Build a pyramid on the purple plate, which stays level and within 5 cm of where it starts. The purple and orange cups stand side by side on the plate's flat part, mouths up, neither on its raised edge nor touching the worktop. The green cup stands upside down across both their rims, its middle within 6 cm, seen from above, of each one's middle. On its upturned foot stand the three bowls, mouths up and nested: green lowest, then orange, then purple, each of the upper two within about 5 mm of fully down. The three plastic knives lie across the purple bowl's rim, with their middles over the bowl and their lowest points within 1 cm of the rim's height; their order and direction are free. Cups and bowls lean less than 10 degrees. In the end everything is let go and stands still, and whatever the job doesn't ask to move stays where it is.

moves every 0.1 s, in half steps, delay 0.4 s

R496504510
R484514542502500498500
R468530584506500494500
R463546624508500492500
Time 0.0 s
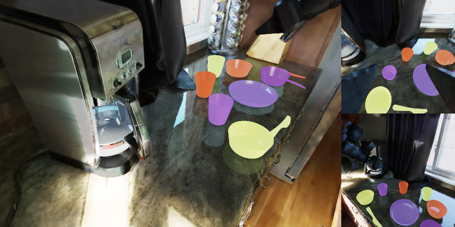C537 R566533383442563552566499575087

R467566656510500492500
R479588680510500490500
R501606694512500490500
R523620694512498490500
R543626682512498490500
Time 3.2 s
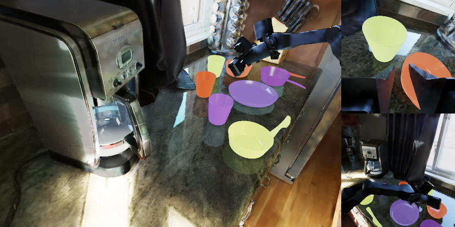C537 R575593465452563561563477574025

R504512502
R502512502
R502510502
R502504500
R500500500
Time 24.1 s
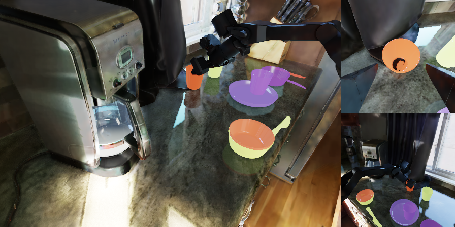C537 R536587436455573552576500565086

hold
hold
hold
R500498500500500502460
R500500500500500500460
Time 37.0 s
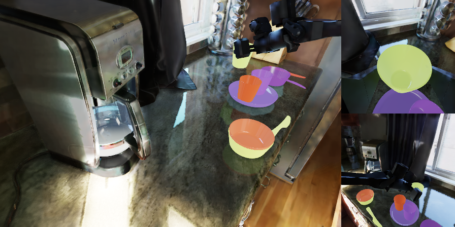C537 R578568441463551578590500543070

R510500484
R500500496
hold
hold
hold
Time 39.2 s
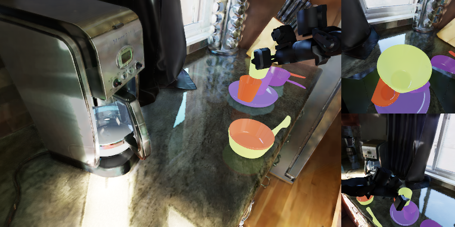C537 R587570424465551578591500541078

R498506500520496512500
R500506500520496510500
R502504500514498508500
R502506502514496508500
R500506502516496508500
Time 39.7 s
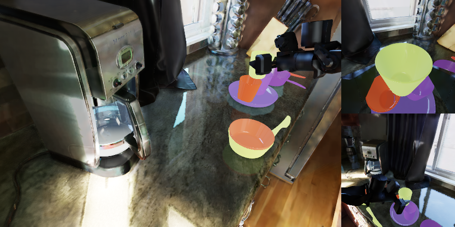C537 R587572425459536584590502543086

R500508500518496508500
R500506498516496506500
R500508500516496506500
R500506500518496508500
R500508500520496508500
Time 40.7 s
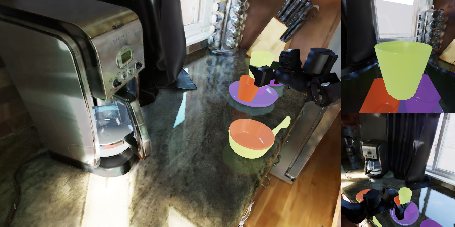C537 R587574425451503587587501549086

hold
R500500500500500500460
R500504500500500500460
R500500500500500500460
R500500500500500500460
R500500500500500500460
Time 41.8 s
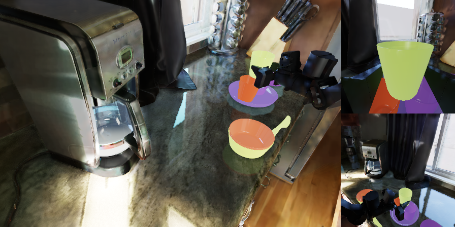C537 R587574425450501587587500550064

R500468502
R498468500
R498468498
R500474498
R500486500
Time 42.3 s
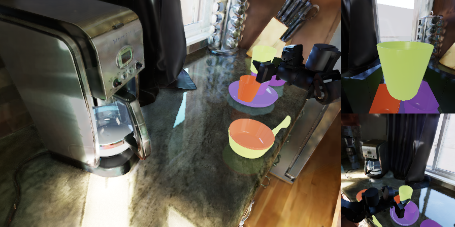C537 R587569425450501587587500550064

R502496500
hold
hold
hold
hold
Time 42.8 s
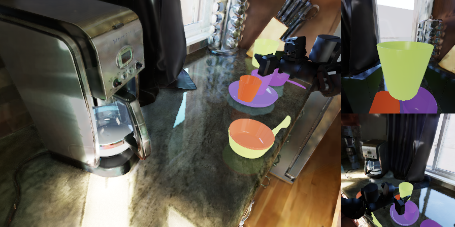C537 R587564425450501587587500550064

R498498500522500462490
R500498502546502422490
R500500500555502402490
R500500500555502404490
R498500498555502404490
R498498500555502404490
R500502500555504402490
R502500500555504404490
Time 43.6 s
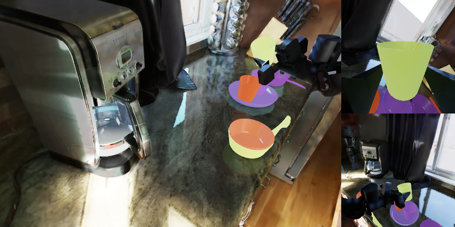C537 R588564425450501587572445542064

R502500500555502404490
R500502500555502404490
R498502500555502404490
R500502500555504404490
R500500500555504404490
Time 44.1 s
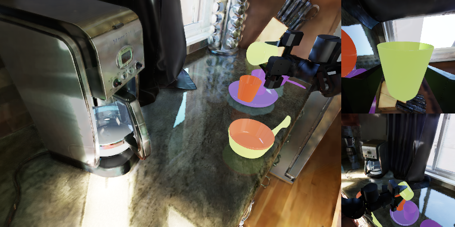C537 R588563425451501587500400501064

R500504500553504404490
R500502500555502402490
R500502500555502404490
R500502500532502442490
R498502500510500480490
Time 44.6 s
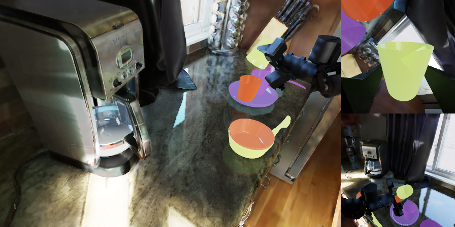C537 R587562425451499587429443459064

hold
hold
hold
hold
R500508500
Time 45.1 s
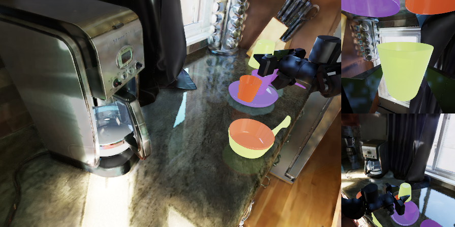C537 R587563425450500587413499450064

R502518500
R502524500
R500520500
R500516500
R500516500
R500516500
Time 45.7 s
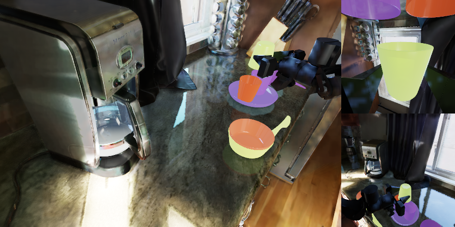C537 R587565425451499587413499451064

R500514500
R500514500
R500510500
R500512500
R500510498
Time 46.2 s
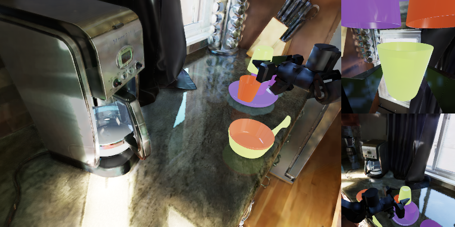C537 R587569425451499587413499451064

R502512500
R502510500
R500510500
R500510500
R500510500
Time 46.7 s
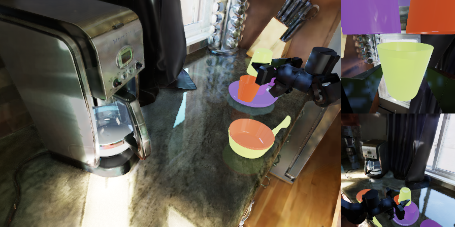C537 R588571425451499587413499451064

R500510500
R500510500
R500508500
hold
R500504500
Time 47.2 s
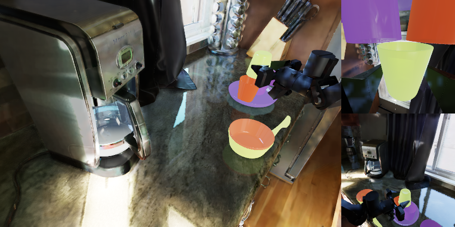C537 R588573425451499587413499451064

R500502498
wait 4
R500500500500500502520
R500500500500500502520
R504492492500500500519
R510486486
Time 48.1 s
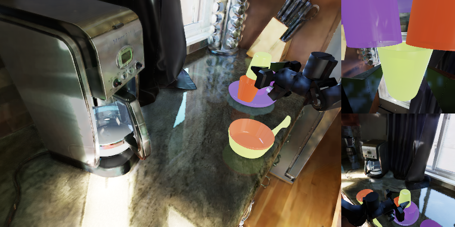C537 R588574425451499587413499451064

R512480480
R510478480
R510478480
R510478482
R508486488
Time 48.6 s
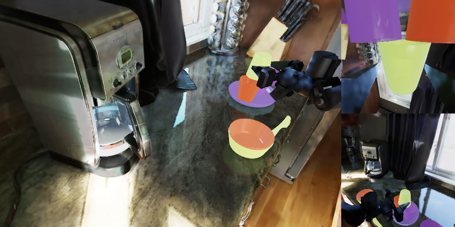C537 R589572423451499587413498451083

R508486488
R508482482
R510478480
R510480480
R510480480
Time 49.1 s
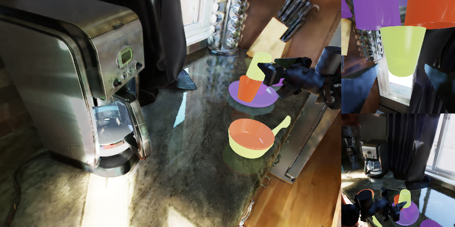C537 R591568419451499587413498451083

R510482480
R508486488
R504490494
R500496498
hold
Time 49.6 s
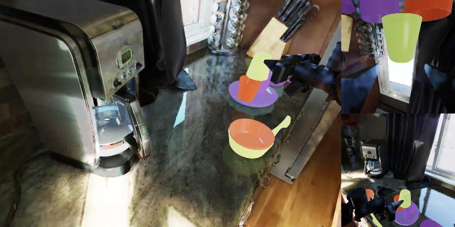C537 R594563414451499587413498451083

hold
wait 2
R500500500478500538460
R502500502456498578460
R500500500445498598460
R500500500445496598479
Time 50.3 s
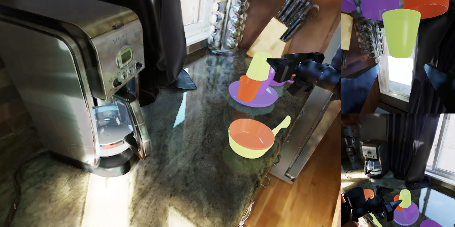C537 R595562413450499587413498450083

R498500500445496596500
R500500500445496596500
R498498498445496596500
R502498500445498596500
R500496500445498598500
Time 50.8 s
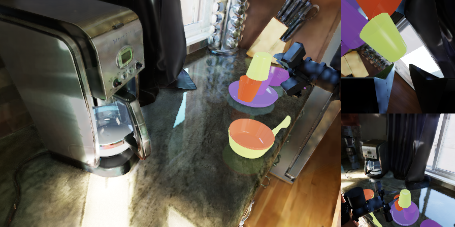C537 R595562413451499587439428465027

R500498500445498598500
R500498500447496596500
R500498500445496598500
R500498500445498598500
R498498500445498596500
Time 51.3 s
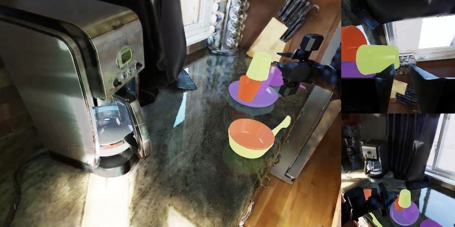C537 R595562413451500587517402510026

R498498500445496596500
R500498500445496598500
R502500500466498558500
R500500500488500520500
hold
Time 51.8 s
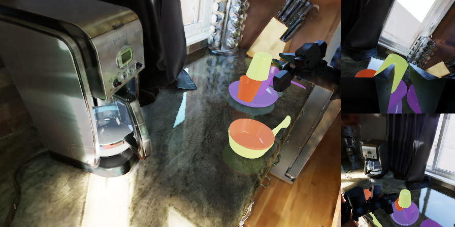C537 R595563413450501587580462546026

hold
hold
hold
R498500498
R488508494494496500500
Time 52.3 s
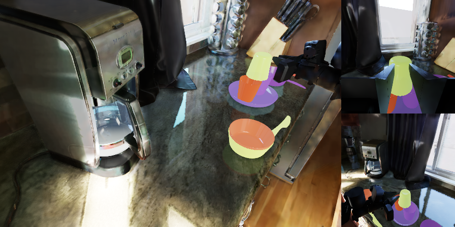C537 R595563413450501586586500550026

R474518488486492498500
R464526480480488496500
R456534470474486496500
R450538460470484496500
R446542452468482492500
R446546442466480490500
R450546432464480488500
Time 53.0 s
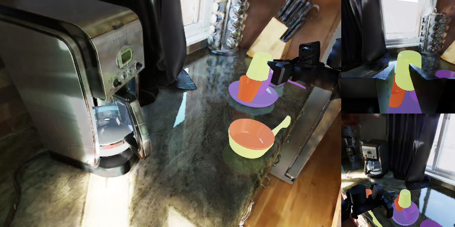C537 R589567410445510583583504555026

R458546424464480486500
R466544420464482484500
R474540418466482482500
R482536418470482482500
R492530424474484484500
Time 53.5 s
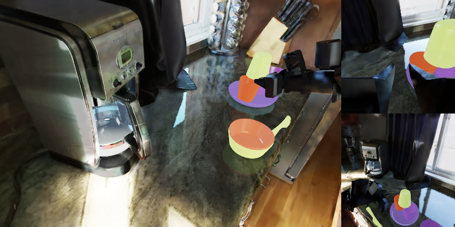C537 R577577396435537566575515565026

R498526432478488484500
R502518444482490486500
R502512458486492490500
R502508476492496494500
R500502488
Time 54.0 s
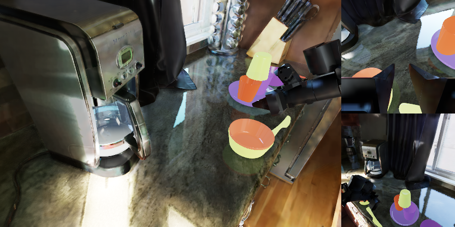C537 R572586376434562543567523570026

hold
hold
hold
hold
R496518498
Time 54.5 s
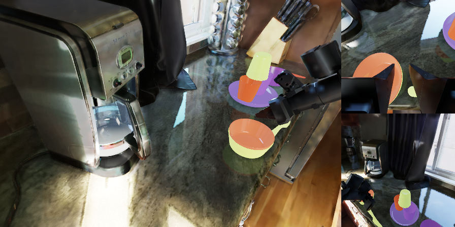C537 R572589368437569535566524572026

R490552492
R490562488
R494536492
R498508498
hold
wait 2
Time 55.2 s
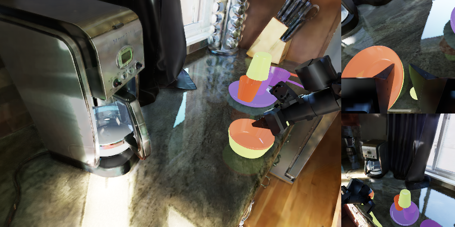C537 R571597367437569535566524571026

hold
hold
R500500500500500500474
R500500500500500500474
R500500500500500500488
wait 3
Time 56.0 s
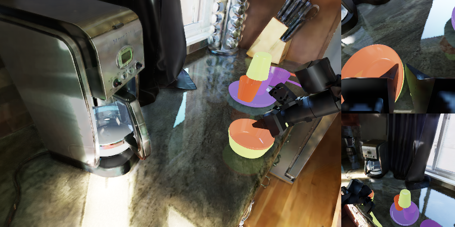C537 R571597367437569535566524571008

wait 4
R498488500
R494454504
R490410508
R494382506
R502376498
R508390494
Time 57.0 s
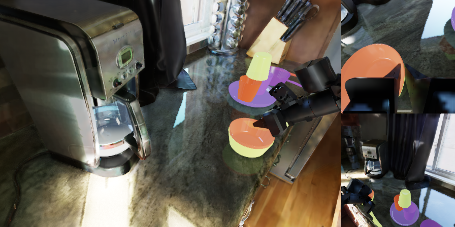C537 R571596367437569535566524571004

R508428492
R504470496
R502494500
hold
hold
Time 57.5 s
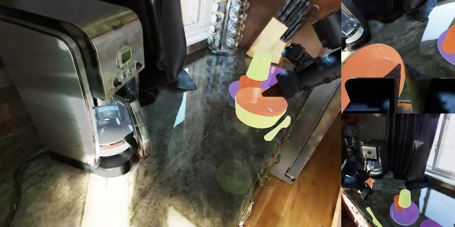C537 R571570367437569535566524571004

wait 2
R500494510500504500496
R504480536500512500496
R512464572500524500496
R525448608500538500496
R539442632500546500496
R555438648500550502496
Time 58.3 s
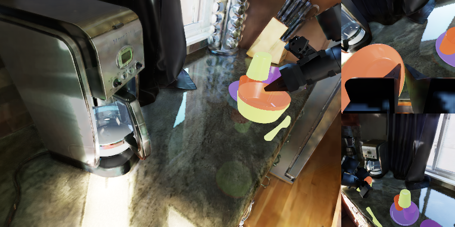C537 R571567368438569536567524570004

R571444652500552500496
R587450648500552500496
R595462633500550500496
R593470611502542500496
R576478582502532500496
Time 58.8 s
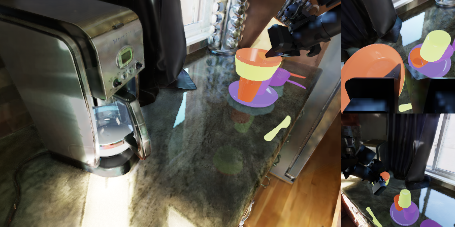C537 R580554398454569556587524542004

R552488548500520500496
R520496518500508500496
R502500504
hold
hold
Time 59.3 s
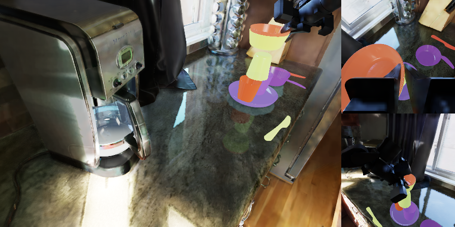C537 R600546426477569569597524509004

hold
R500516502
R500544502
R500554500
R500530500
hold
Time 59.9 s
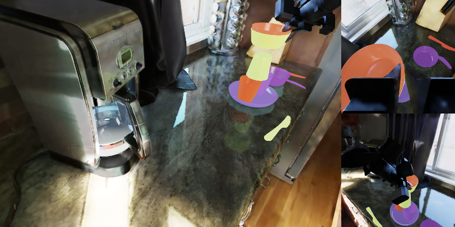C537 R601546427478569569597524507004

hold
hold
hold
R500498500500500502522
R500500498500500502522
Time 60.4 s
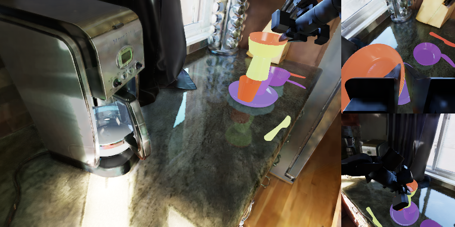C537 R601554428478569569597524507004

R504488500500500500519
R506478500
R508470500
R506472500
R506472500
R506478500
R506490502
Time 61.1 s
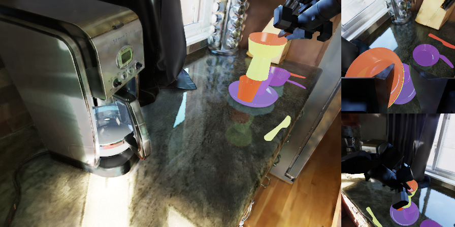C537 R602550428478569569597524506026

R502498502
hold
hold
hold
hold
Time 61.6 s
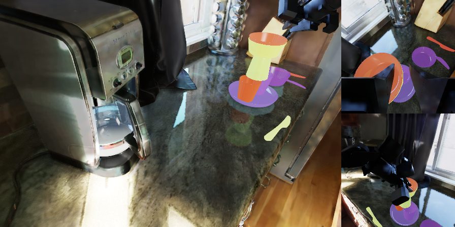C537 R604545428478569569597524506026

R512508512500504500500
R546528538502516500500
R586550562504530502500
R614566567504536502500
R614562557504534502500
R580542536504524502500
R534516514502510500500
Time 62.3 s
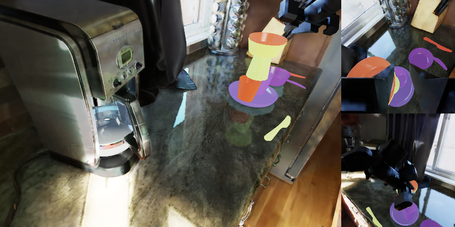C537 R609548432483568571597525500026

R508502502
hold
hold
hold
hold
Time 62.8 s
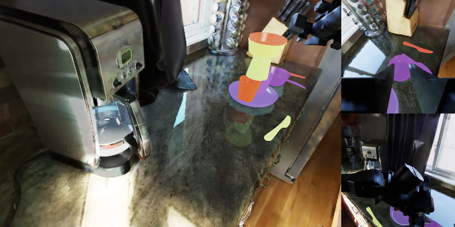C537 R629559442497566575595526481026

R510538520496504502500
R534622554486510502500
R556696570478514502500
R550678548480512504500
R526584518492506502500
R504516506
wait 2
